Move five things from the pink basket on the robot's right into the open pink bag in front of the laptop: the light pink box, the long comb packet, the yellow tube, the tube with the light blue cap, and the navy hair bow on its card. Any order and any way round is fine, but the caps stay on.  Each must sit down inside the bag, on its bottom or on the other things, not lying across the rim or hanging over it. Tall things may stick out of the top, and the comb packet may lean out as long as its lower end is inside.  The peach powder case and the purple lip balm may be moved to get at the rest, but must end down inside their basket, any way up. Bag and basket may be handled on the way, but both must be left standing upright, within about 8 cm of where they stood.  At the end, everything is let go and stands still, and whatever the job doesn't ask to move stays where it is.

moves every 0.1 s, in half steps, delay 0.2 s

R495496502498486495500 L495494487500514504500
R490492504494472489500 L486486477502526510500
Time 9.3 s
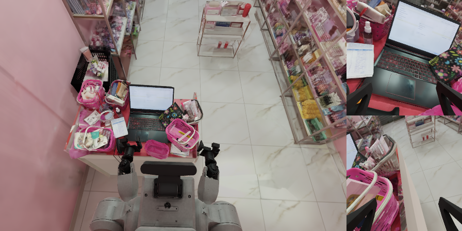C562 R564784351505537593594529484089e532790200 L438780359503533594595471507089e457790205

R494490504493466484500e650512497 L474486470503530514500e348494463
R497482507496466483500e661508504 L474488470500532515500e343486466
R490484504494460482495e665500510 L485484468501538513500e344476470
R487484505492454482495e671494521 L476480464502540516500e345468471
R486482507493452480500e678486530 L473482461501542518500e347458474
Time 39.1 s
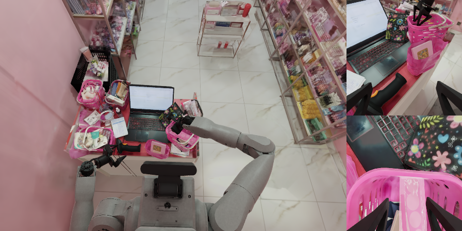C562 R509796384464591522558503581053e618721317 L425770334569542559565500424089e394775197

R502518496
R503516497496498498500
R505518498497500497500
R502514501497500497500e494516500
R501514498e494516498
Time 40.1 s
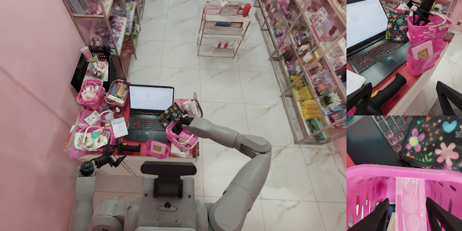C562 R511803385468593519558503581053e616725318 L425770334569542559565500424089e394775197

R504524502507504503500
R506548502514506508500
R509564495511508509500
R515564489508508508500e512556461
R514546497508506506500e508552464
R510536498505506504500
R509534495
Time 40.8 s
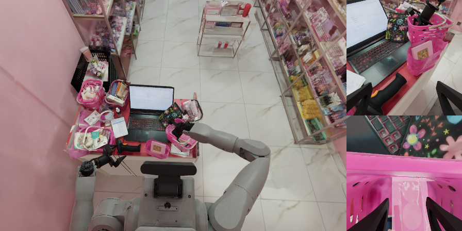C562 R510813386462587531562499579053e617732313 L425770334569542559565500424089e394775197

R506524500502502501500
R502512505e498520488
R502512501e498522488
R503522493
R504526491
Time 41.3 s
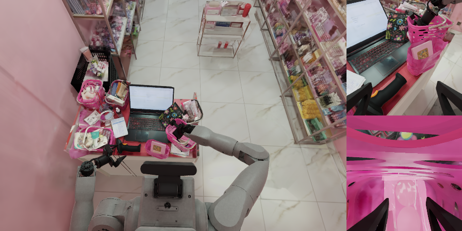C562 R512817387462586534563498577053e617737310 L425770334569542559565500424089e394775197

R502520496
R497510501
R496504500500500500481
R498502499500500500481e498510495
R499502497500500500491e500510494
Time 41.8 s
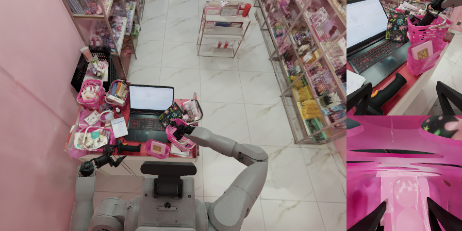C562 R513822386463587533563498577048e617740309 L425770334569542559565500424089e394775197

R500504496500500500493
R501502498500500500493
R501502498500500500493
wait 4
R504474495502500505490
R508446490504502510490
R509430493510502517490
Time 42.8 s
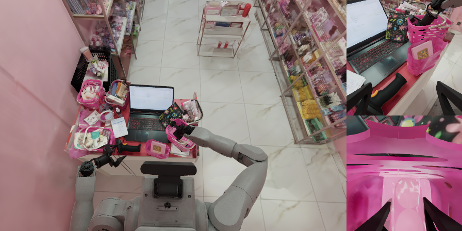C562 R512821386462586533563498577042e617740308 L425770334569542559565500424089e394775197

R508428501517502522490
R503430503520500525490
R499432502522500526490
R497438501523500529490e529508456
R495442502523500529490e525512456
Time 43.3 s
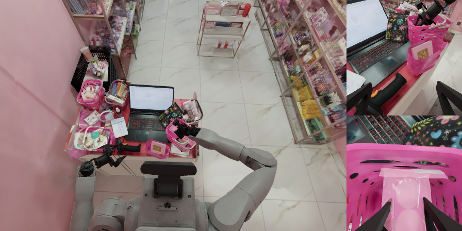C562 R512804385446571544563500577042e626737300 L425770334569542559565500424089e394775197

R494450500521502528490
R490452498522502526490
R486444503523502527490
R485440505523502527490
R485434505523506527490
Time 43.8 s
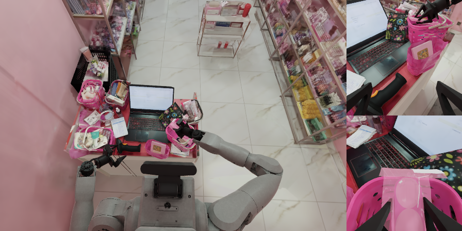C562 R508789385431544557564501577042e630740292 L425770334569542559565500424089e394775197

R481432503524508525490
R475428498522510524490e492530484
R471424497522510524490e486534486
R464436487521512524490
R455452477517514522490
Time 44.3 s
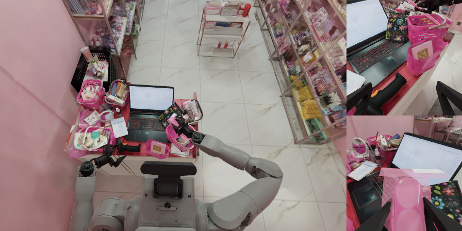C562 R506773388430517569570499572042e630743289 L425770334569542559565500424089e394775197

R453458478512522518490
R451460478508530512490
R444468473506530511490
R439472469506528511490
R441484471506530511490e413588496
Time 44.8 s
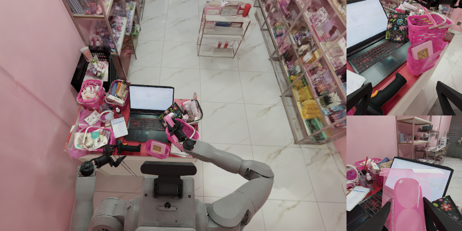C562 R497762384446499584584501554042e622754289 L425770334569542559565500424089e394775197

R441488471505530513490e397600481
R442500467503534514490e383608469
R437510463504536512490e364614453
R440512467504534512490e348620422
R451512473504534512490e337620392
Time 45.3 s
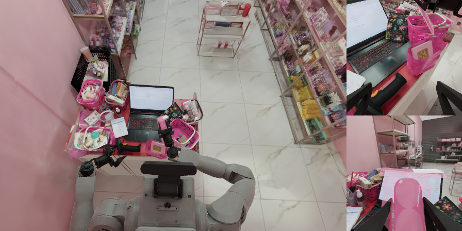C562 R486758378471490595595505530042e603772287 L425770334569542559565500424089e394775197

R456514475502532512490e334610378
R468518478499524508490e361586386
R470518479499522508490e371568397
R475516483500520506490e385552412
R474516485498516506490e402536427
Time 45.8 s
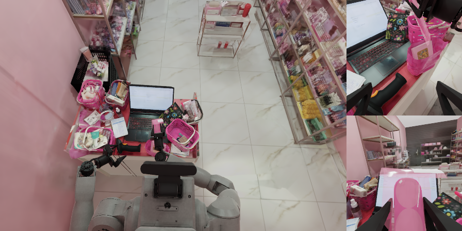C562 R479759374489485598599510513042e579790273 L425770334569542559565500424089e394775197

R476512486498510506490
R482504492500510504490
R492498499503512503490e434512455
R492500499500510504490e430512445
R487508490498504506490
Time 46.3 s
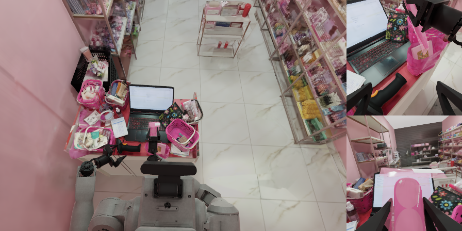C562 R475761372502484599599512500042e560797259 L425770334569542559565500424089e394775197

R486504492
R500496504
R506494507
R504494506
R502496505
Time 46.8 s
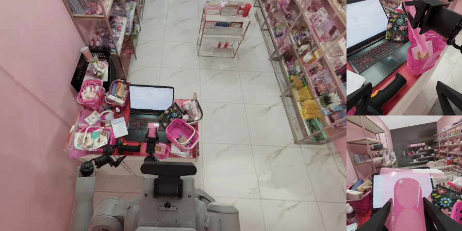C562 R473762370505485599599515498042e552798252 L425770334569542559565500424089e394775197

R503496503
hold
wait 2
R498528495499494497490
R493554491500490496490
R497556492498494495490e510502470
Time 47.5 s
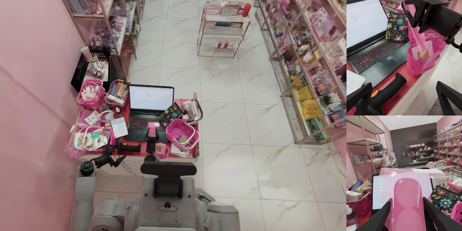C562 R473762371504484599599515498042e552798252 L425770334569542559565500424089e394775197

R496554490495494496490e502502468
R493548486496494498490
R492540488499494497490
R496534494499496497490
R499522497
